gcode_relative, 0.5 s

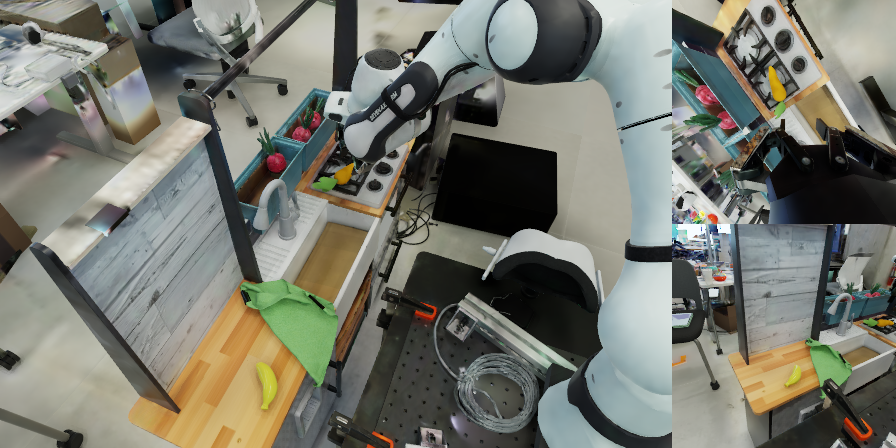R 589 -435 181, 25 -17 -95, -80 51 -30, 54. Camera 245 361 914, 29 -60 -74, -90 -43 0

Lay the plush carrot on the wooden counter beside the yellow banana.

G91 G1 X14.1 Y-51.7 Z-21.0 A-1.1 B0.5 C7.7 S54.8
